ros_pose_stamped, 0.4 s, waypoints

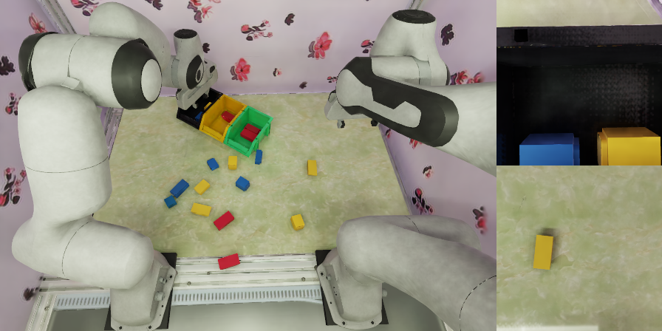R 327 -305 316, -2 -3 -100, 4 -100 3, 78. L 629 175 102, 2 0 -100, 81 -58 2, 49. Camera -115 1 851, 51 -1 -86, -2 -100 0
right_pose: {position: {x: 0.3268, y: -0.3046, z: 0.3161}, orientation: {x: 1.000, y: 0.017, z: -0.009, w: 0.015}}
right_gripper: {position: 0.0780}
left_pose: {position: {x: 0.6292, y: 0.1753, z: 0.1016}, orientation: {x: 0.889, y: 0.457, z: 0.008, w: 0.005}}
left_gripper: {position: 0.0488}

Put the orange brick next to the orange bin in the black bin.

left_pose: {position: {x: 0.5645, y: 0.1521, z: 0.1162}, orientation: {x: 0.932, y: 0.362, z: 0.001, w: -0.003}}
left_gripper: {position: 0.0536}
